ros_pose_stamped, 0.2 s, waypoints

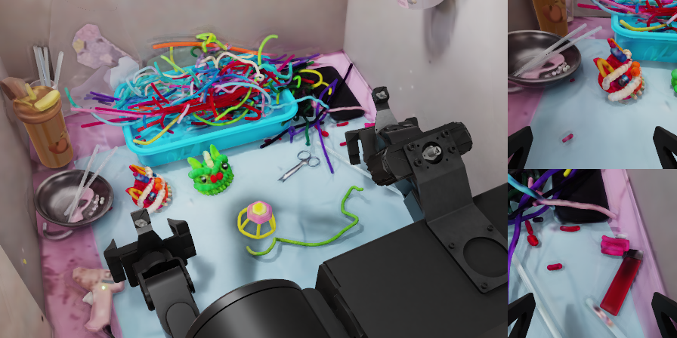R 458 -281 61, 69 -23 -69, -24 -97 9, 99. L 438 225 68, 93 -1 -38, -1 -100 1, 100. Camera -147 288 929, 57 -28 -77, -43 -90 0
right_pose: {position: {x: 0.4578, y: -0.2809, z: 0.0614}, orientation: {x: 0.914, y: -0.094, z: 0.384, w: 0.087}}
right_gripper: {position: 0.0992}
left_pose: {position: {x: 0.4380, y: 0.2253, z: 0.0678}, orientation: {x: 0.830, y: -0.001, z: 0.558, w: 0.007}}
left_gripper: {position: 0.0995}

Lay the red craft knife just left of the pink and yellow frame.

right_pose: {position: {x: 0.4888, y: -0.3112, z: 0.0615}, orientation: {x: 0.909, y: -0.206, z: 0.336, w: 0.135}}
left_pose: {position: {x: 0.4379, y: 0.2253, z: 0.0677}, orientation: {x: 0.830, y: -0.001, z: 0.558, w: 0.007}}
left_gripper: {position: 0.0993}
